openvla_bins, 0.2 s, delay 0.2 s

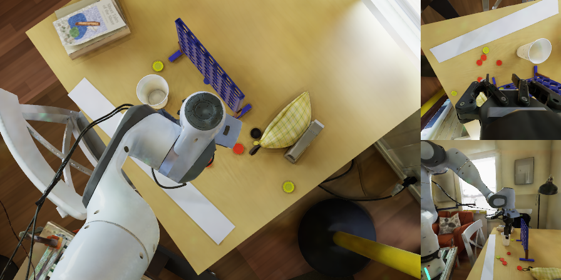R -33 -29 1098, -6 7 100, -41 -91 3, 66. Camera 1266, 0 -12 -99

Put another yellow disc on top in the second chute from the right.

124 137 140 121 115 134 191
